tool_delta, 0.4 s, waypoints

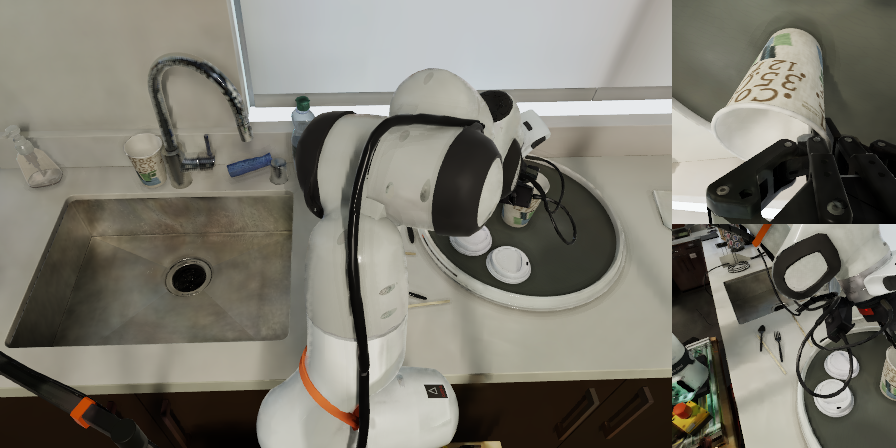R 381 799 810, 39 85 35, -86 20 46, 7. Camera 913, 0 76 65, 100 0 0

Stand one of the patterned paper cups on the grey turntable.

R500499507501501500502
